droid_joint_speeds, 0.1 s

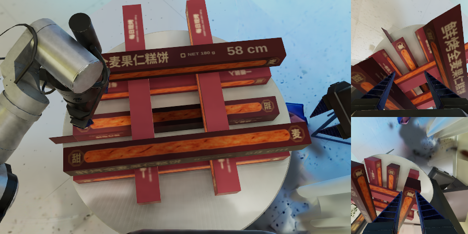R joints -37 -53 -6 -85 -65 109 -14, 395 -360 209, 10 19 -98, -91 -38 -17, 37. L joints -58 36 -27 -87 50 107 -21, 448 171 182, 11 5 -99, 93 -35 9, 83. Camera 146 -4 901, 36 -2 -93, -1 -100 2

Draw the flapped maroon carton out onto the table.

[-0.21, -0.15, 0.24, 0.59, -0.17, 0.00, 0.36, 0.65, 0.04, -0.27, -0.08, 0.43, -0.28, -0.20, -0.49, 0.20]
